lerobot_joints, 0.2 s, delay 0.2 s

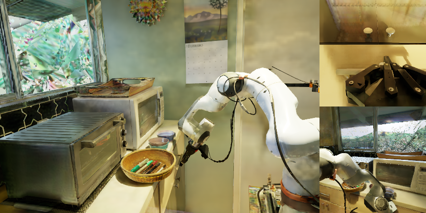R joints -52 50 13 -101 61 162 -109, 541 -437 76, 52 6 -86, -11 99 0, 0. Camera 190 756 741, 36 -90 -22, -93 -36 -5
{"j1.pos": -51.9, "j2.pos": 49.7, "j3.pos": 12.7, "j4.pos": -100.5, "j5.pos": 60.5, "j6.pos": 161.8, "j7.pos": -108.6, "grip.pos": 0}

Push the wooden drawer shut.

{"j1.pos": -51.3, "j2.pos": 51.0, "j3.pos": 12.3, "j4.pos": -98.1, "j5.pos": 59.5, "j6.pos": 160.9, "j7.pos": -107.3, "grip.pos": 0}
